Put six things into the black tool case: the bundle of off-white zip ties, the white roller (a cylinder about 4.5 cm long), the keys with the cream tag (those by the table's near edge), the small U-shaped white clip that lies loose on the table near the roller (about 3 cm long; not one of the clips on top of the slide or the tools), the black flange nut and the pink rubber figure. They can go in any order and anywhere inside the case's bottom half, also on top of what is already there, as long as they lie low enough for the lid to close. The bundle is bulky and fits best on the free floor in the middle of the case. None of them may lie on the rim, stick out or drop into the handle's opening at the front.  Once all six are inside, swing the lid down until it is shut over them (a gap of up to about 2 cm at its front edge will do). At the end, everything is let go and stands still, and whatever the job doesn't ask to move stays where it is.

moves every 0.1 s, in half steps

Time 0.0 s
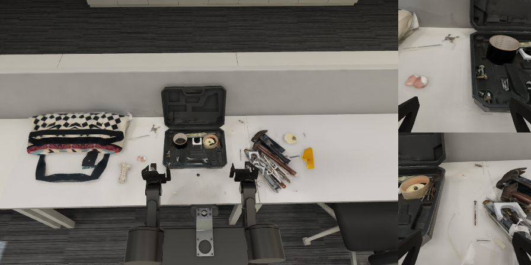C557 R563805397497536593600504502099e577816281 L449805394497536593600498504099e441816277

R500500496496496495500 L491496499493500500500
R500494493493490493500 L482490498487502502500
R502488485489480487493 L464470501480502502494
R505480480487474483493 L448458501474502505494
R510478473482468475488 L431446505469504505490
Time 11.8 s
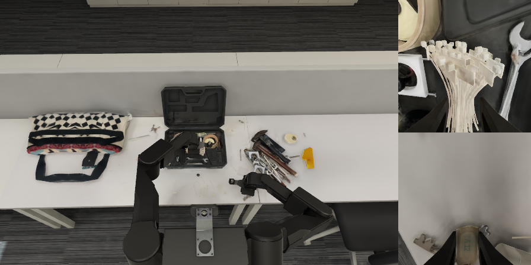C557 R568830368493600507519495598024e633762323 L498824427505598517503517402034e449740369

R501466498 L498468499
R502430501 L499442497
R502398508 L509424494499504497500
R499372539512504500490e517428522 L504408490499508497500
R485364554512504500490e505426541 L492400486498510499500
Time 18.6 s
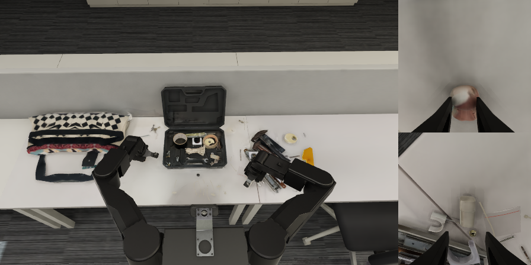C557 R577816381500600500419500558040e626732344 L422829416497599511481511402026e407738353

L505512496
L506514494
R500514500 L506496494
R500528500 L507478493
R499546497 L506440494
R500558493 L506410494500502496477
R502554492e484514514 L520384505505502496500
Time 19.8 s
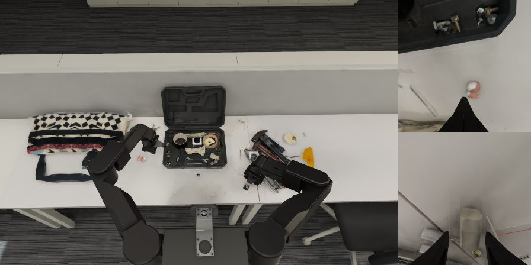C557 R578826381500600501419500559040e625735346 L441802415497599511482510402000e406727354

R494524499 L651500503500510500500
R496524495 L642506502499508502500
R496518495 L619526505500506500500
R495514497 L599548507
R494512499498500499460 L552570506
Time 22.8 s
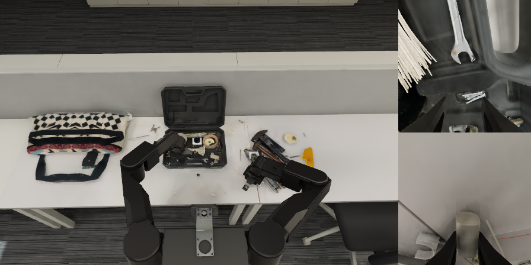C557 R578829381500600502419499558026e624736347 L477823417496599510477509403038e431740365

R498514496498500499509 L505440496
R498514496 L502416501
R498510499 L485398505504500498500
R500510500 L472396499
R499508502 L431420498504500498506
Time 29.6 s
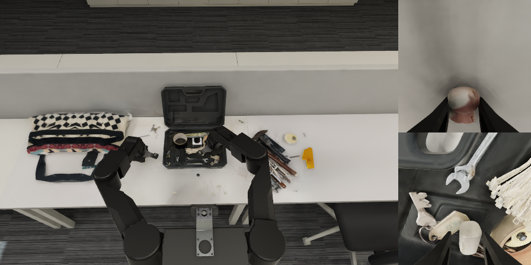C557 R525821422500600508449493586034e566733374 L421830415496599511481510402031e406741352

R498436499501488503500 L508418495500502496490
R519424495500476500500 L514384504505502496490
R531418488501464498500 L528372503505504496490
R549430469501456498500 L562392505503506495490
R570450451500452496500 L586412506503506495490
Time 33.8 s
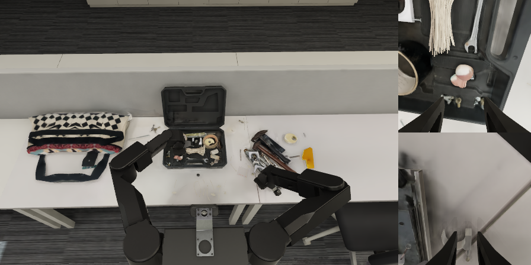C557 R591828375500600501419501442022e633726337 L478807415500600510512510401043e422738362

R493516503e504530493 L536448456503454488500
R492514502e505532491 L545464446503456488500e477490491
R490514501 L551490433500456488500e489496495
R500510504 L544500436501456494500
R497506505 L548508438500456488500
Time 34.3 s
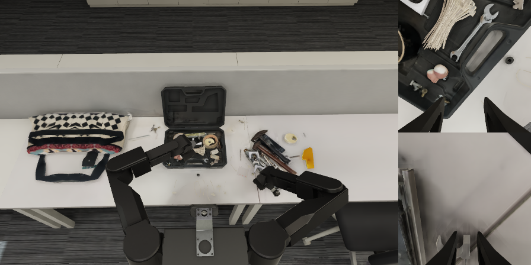C557 R590831375500600500419501441022e633731336 L489799404505599514563508423043e419739360

R498506503 L550526434498456487500
R499506502 L551538440500456488500e531526510
R499506502 L555536445500458488500e540522515
R499506502500498500478e502512497 L538538453499462494500
R499506502500498500478e503512495 L535540463501464491500
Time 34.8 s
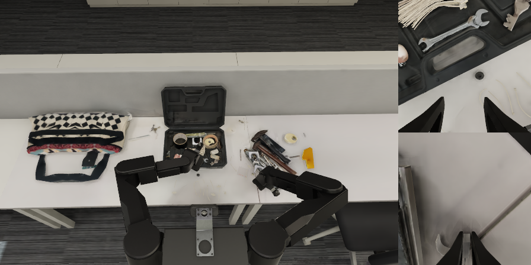C557 R589831375500600500420500440009e633731336 L497807394507598517589502455043e425748361

R502506504500502500491 L526542465498470492500
R500504500 L522532476500474493500e524532499
R498500496 L516518489503480495500e518516502
L511514486499488497500
L506510490
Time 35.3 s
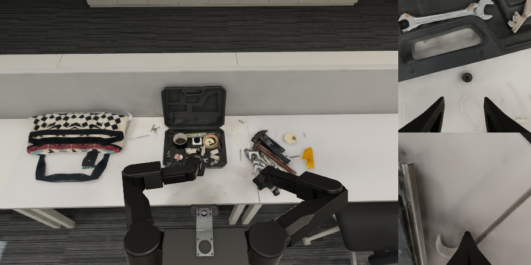C557 R590831376500600501419501441000e634732336 L502815389508598519597497477043e430757361

R498500496 L504504493
R498500496 L503496499
R498502496 L502494501
R498502496 L502494501
R498502496 L502494501
R498502496 L501496503
R498502496
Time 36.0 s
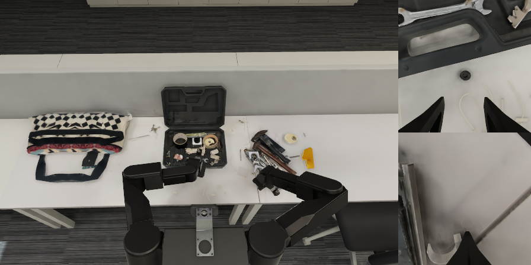C557 R590831376500600501419501441000e634732335 L502816388508598518597496477043e430758361

R500500500 L500500500
R500500500
hold
hold
R499482502 L501516503
R500466500 L504530505
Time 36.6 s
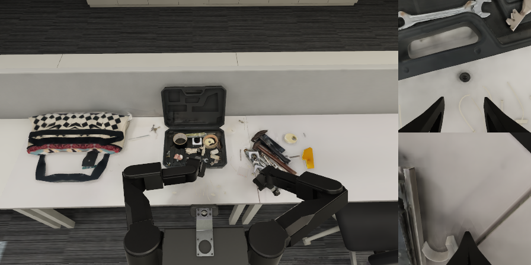C557 R590831375501600499419500441000e634732335 L503816389509598520597496476043e431758360

R503452507503492502514 L504548505
R506440518506484501509 L502558508
R515444526507478500518 L495552511
R514452523506472501511 L494542510
R518464520507480500513 L495530509
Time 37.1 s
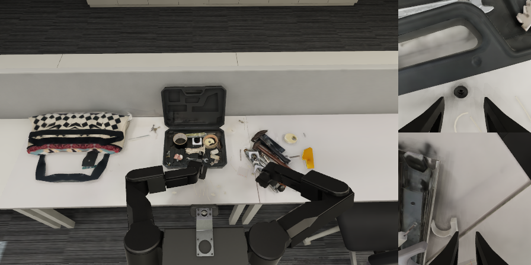C557 R591823375499600498431498428018e636727332 L504825390509598520597496476043e433764359

R523472524507488500507 L496526507
R516480517504494498500 L497522505
R511486516 L495520504
R506488513 L495518504
R505490510 L497518505
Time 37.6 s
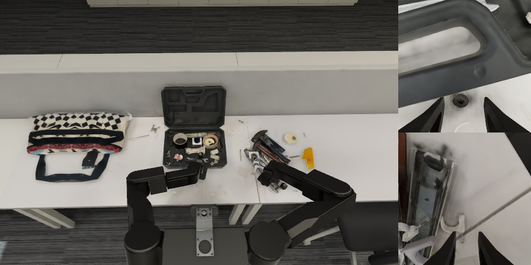C557 R593821377500600499435499424024e637726331 L504829390509598519597496476043e433766358

R505490510 L495514504
R504490509 L494512501
R502492508 L494508501
R502496504 L494508501
L494508501499498502460
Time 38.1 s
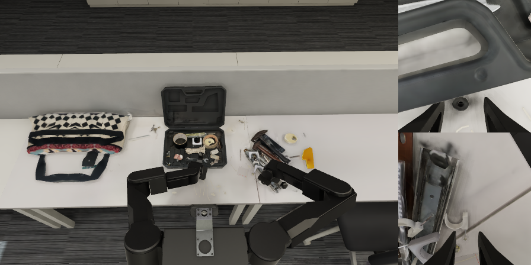C557 R593819378500600501435501424024e637725331 L504830391509598519597496476036e434766358

L494510501499498502460
L496508500497498501471
L498506499497500501485
L497506498499500502485
L497504498499500502485
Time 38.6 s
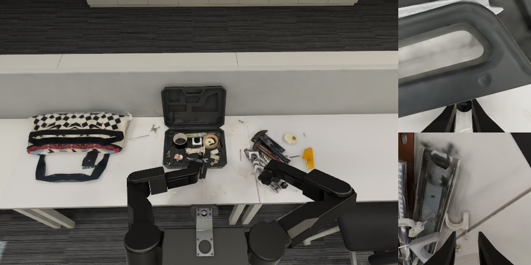C557 R594819378501600501435501424024e637725331 L504830391509598519597496477016e434766358

L498504496
L498504496
L499504497
L498504499
R500516500502500501496 L498488496
R499532502500498500500 L496472495
R499544497 L499440494
R498554492 L500412496
R491546492 L491386515506504494490
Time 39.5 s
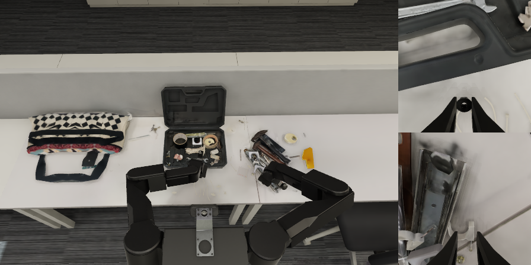C557 R595824379501600503435502424020e636727333 L504824389506598517597497478016e434762360

R493534493 L473382525505502496490
R494526494 L449404553
R491526495 L439422573507502497490
R490526494 L419456591
R490524494e494520506 L405476609503492499490
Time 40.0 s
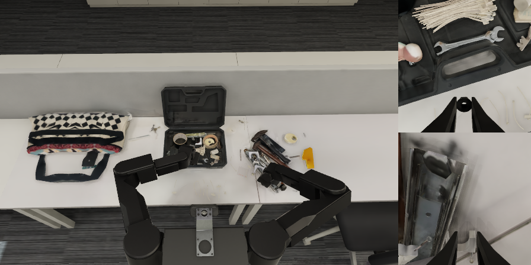C557 R595829379501600502435502424020e635729334 L494806400509598518596496472016e423748361

R493520493 L402492614503490499490
R490512496 L405496613503490499490e479468496
R489504503 L421516595502490501490e494482501
R487504502 L429532585503490502490
R487504502501498503493 L456548553502494501490
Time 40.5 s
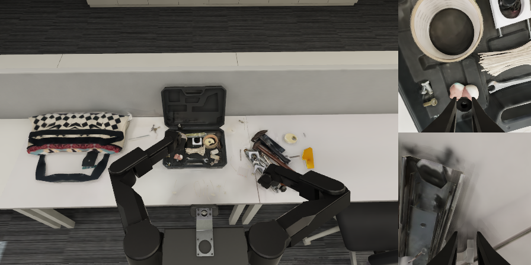C557 R596831378502600501435502424019e635730334 L474811424509598519597496475016e420745360

R487504502501498503493 L481556528
R491504499499498502492 L503548511
R494504499 L509540508
R497502501 L504530509
L500524507
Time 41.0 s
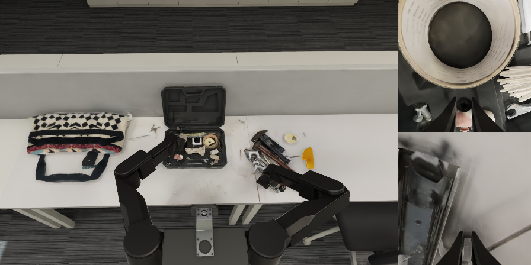C557 R594831378501600501435501424010e634731335 L473823427509598518597496477016e424751360

L503510507
L504498505
L506492506
L506490506
L506490506
L506490506503502499514
L506492506503502499514
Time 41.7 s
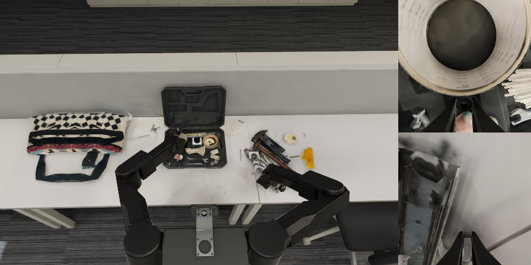C557 R594831378501600501435501424010e634731335 L473825427508598518597496477016e424752360

L505492503503500499513
L503494502
L502494501
L499496502
L499496502
L499496502
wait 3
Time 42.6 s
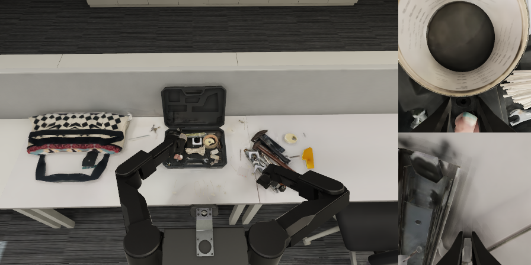C557 R594831378501600501435501424010e634731335 L473825427508598519597496477028e424751360

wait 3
R500500500500500500495
R500500500500500500495
R500500500500500500495
R500500500500500500495
R500500500500500500495
R500500500500500500506
hold
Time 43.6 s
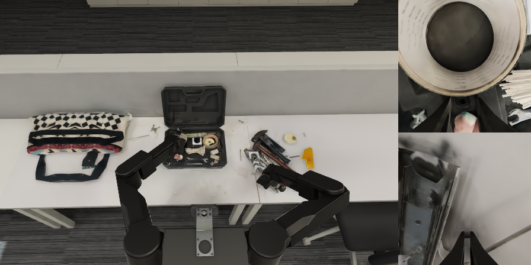C557 R594831378501600501435501424006e634731335 L473824427508598519597496477028e424751360

hold
hold
R500484500 L498484499
R500468500 L499468497
R499434502 L498446496506500499500
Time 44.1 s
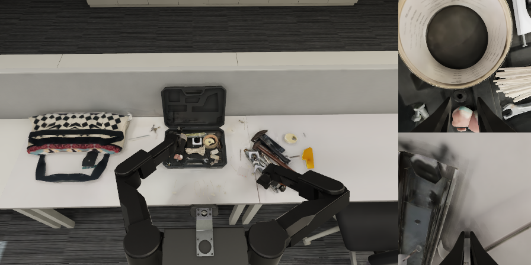C557 R594829377502600499436500424006e635730334 L474820427508598520597496477028e423750360

R494406506503502502500 L490436496513498498500
R486384515505504503500 L487422499525494497506
R471380517 L489412503537492497506
R436400536507500504500 L485410521543494496508
R413422545507500504500 L480416537544496494506e462504477
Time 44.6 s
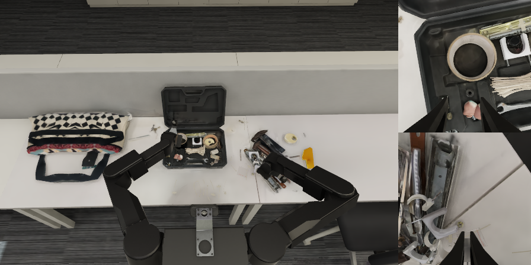C557 R590807381501600500432501427006e637722330 L470802430508589545599500483035e414745357

R385458549 L461438560543490496508e475516480
R369474560503494502500 L451464568542488493506
R372486563 L442488572540486496508
R384490567 L430490576537482497505
R387494566503504499500 L430494584537482497507
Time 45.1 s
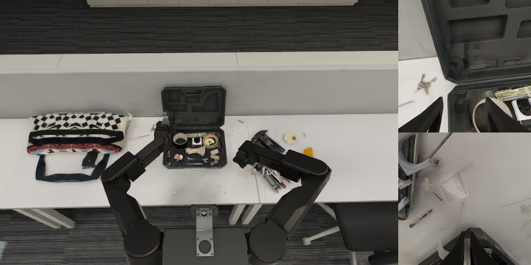C557 R558802396500600501433501426006e617723353 L460784452506557582600502492046e411749354

R387494566 L441500586537484497505
R386502564 L461524575528486496506
R391512562500504500500 L475538567523488497500
R415538551500506500500e395512548 L482542552517488499505
R433556544e407518537 L479546541513488498500e548534513
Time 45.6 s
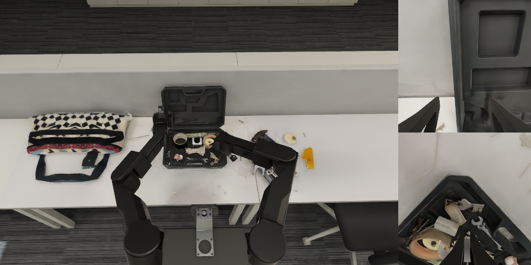C557 R529806409498600502432500427006e592727368 L454783469500530595600500500054e419754357

R479568527500504493500 L484542530506494499500e537524509
R497570517498506496500 L486544522497494498500
R511566502498504496500 L486532519496494500500
R516556505 L490526520496496500500
R507542500 L494514522
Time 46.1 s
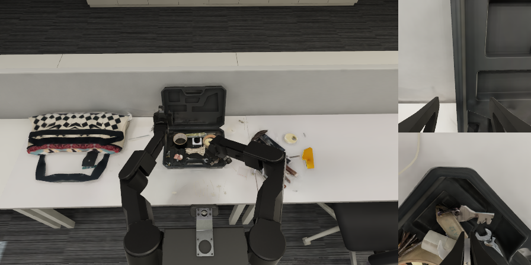C557 R527820412499600501430500429006e583734370 L453788475498529596600501502054e426756359

R504536500 L494514522
R507524500 L493516512
R509512501 L493516503
R507502500499500497514 L496512500
R506502499499498497513 L496512500
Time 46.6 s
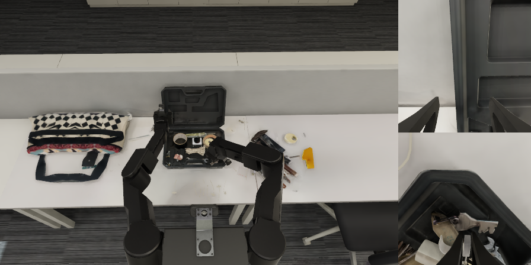C557 R527823412499600501430500429009e582736371 L452789477498529596600501502054e429755361

R504502500501498498509 L496512500
R506500501 L498512499
L500508500
L503506499
L501504498
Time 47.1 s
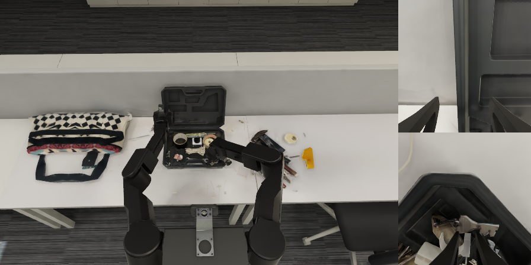C557 R527824412500600501430500428018e582736371 L452790477497530595600500503054e430755361

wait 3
R500482500 L500502504
R498466499 L498504511
R494442501504504505500 L495506516
R499428506507512507500 L494500517
R500416504514522516510 L492498516
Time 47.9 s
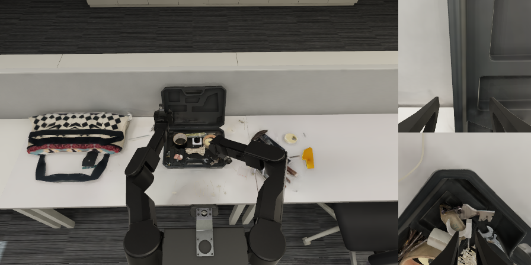C557 R528817412500600503427502431018e584732370 L453791479498530595600500502054e433754362

R492406502519530523510 L491502515
R490400496517534527513 L492502509500498500460
R488398497517536527508 L492500505500498500460
R486400501514538527510 L494496501500500500460
R486402501508540529507 L494496501500498500479
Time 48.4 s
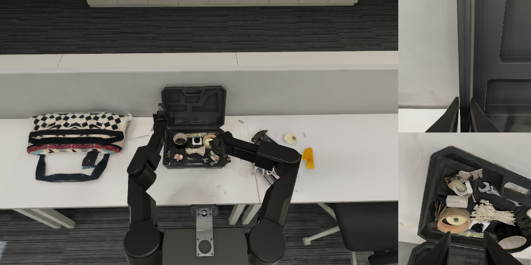C557 R528794414485597521406493465037e597726366 L451792481497530595600500503012e435753364

R488404504506542529510 L502496501500500500489
R489404507506542529507 L502498501500500500489
R490404508507542528511 L502496501500500500489
R493406507507542528508 L503494499
R490408505506540529510 L501492494504500500490
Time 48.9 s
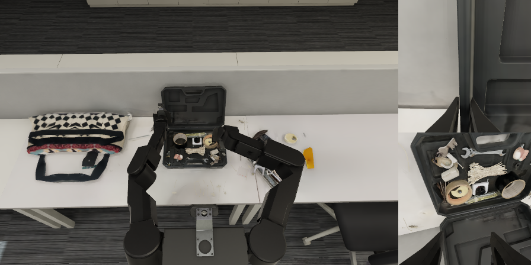C557 R529772417477591535404473506052e601726364 L451792481496530595600500504012e435753363

R485410505506540529507 L502492489507500500490
R485420502505540531511 L508488484510502499490
R472422499505538531508 L507486481510502499490
R475422503503538530510 L507486476512504500490
R498400529508548526507 L507486474513504501490
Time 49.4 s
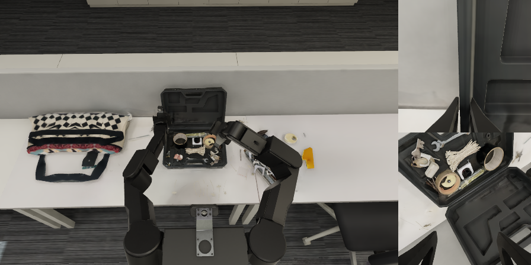C557 R526756416472584546419453536067e600727364 L451790477496523597600500504012e429757360

R510392560508558529510 L507486469514502499490
R508418571503560530507e489450503 L508488467514502499490
R500462573493556526508e485430502 L508490465516504500490
R520490564490554508505 L507492462516504500490
R518508563489556510507 L507494462516502500490
